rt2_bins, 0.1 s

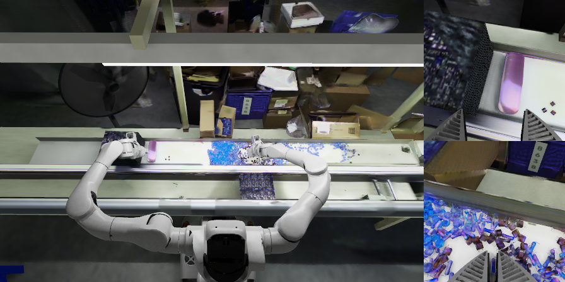R 676 -211 17, 53 13 -84, 24 -97 0, 9. L 552 471 186, 46 10 -88, 20 -98 -1, 71. Camera -174 41 1381, 56 0 -83, 0 -100 0

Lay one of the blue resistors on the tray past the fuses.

0 128 128 128 128 128 128 238 128 128 128 128 128 128 102
